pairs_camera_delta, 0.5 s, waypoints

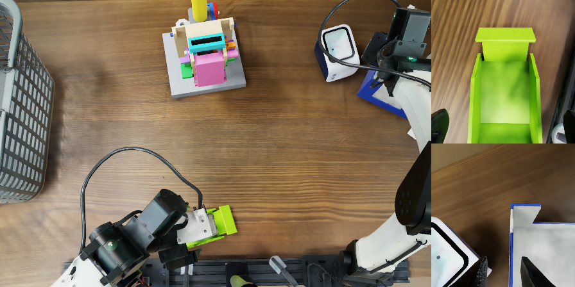R 400 -223 851, 31 -40 86, 89 44 -12, 28. L -56 188 794, 47 10 88, 29 92 -26, 89. Camera 903, 0 -29 -96

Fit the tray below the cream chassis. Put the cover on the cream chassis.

R: position x=+5 y=-4 z=+7 rotation rx=-1.0 ry=+1.5 rz=+0.9 grip=+1 | L: position x=+0 y=+0 z=+0 rotation rx=+0.2 ry=-0.3 rz=-0.1 grip=+1
